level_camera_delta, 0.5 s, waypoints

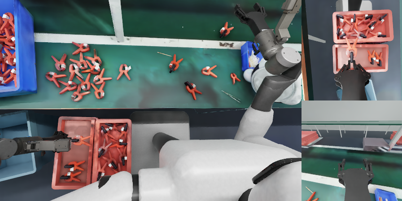R 420 492 428, -15 27 95, 99 0 16, 72. L -300 755 -92, 41 91 -3, -3 -2 -100, 10. Camera 718, 10 99 13, 99 -10 0

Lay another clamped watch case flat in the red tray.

L441562424501500506490
